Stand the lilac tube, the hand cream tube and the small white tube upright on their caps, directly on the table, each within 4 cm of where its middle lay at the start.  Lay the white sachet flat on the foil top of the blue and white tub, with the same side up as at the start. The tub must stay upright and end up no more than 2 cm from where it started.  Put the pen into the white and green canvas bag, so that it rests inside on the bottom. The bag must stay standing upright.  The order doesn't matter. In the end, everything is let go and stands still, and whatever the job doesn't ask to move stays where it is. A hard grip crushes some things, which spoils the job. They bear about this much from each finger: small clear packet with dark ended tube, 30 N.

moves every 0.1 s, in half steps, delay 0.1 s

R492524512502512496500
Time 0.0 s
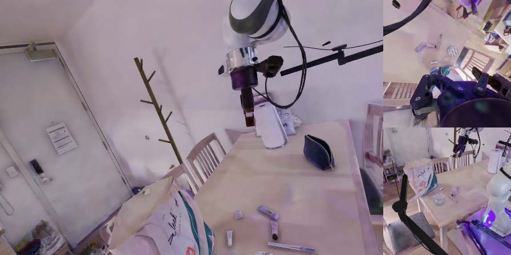C514 R524556384477594474484470406087e633474331

R484548526504526495500
R476570538506538492500
R474584543507542490500
R478572538505536489500
R477572540505536489500
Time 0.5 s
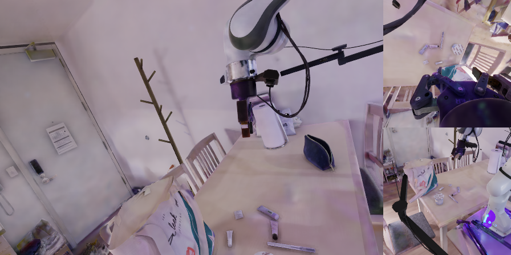C514 R520567389476595480466473410087e628474332

R476572544505540489500
R478566543507536490500
R478572543507536490500
R476576544505536489500
R475576546505536489500
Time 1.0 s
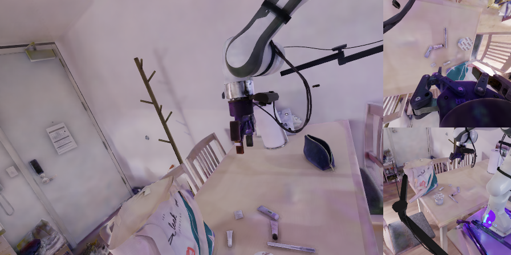C514 R516580396477597487445477420087e618474336

R474580547505536489500
R470582550505536489500
R467582553505536489500
R474558543504526491500
R471560544504524491500
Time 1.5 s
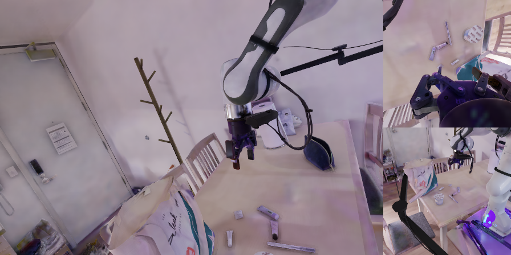C514 R512595402481598493429481433087e606476341

R468562547504526491500
R465572552504528491500
R469558543503522493500
R468564545503524493500
R466568546503526493500
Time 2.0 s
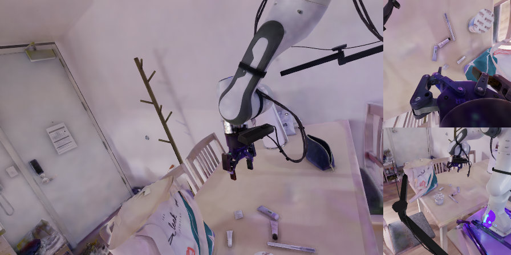C514 R508607409484599497419485443087e594480347

R462574549502530492500
R467560540501524494500
R466564541501526494461
R462568544501530494461
R461576548502534492464
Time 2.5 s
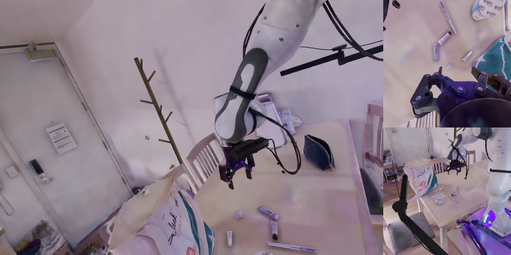C514 R504619414488599499411489457074e583487352

R459584552502538492474
R458590553502540492484
R459586552502538492493
R458584549499540493500
R457578546499538493500
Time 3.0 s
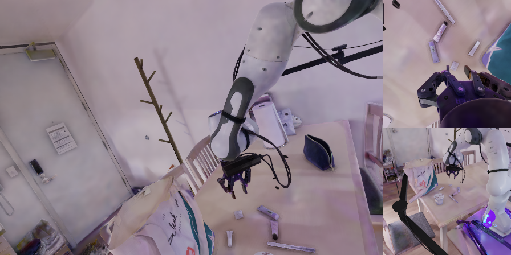C514 R499634422494600501403494478048e571497357

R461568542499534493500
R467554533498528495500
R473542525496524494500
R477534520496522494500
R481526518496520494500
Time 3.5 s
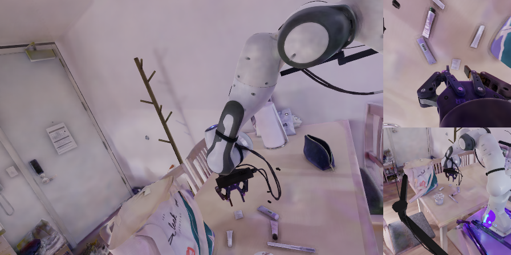C514 R495645427497600502400497493048e563507360

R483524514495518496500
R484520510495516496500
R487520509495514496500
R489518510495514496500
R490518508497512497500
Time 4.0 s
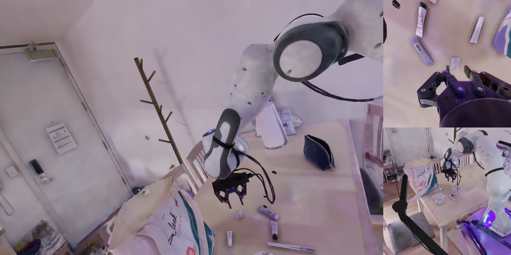C514 R493649429499600501400499501048e560512362

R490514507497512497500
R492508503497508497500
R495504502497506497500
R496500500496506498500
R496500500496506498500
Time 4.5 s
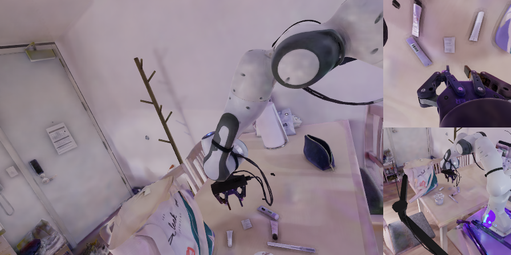C514 R492651430499600502400499504048e558515362

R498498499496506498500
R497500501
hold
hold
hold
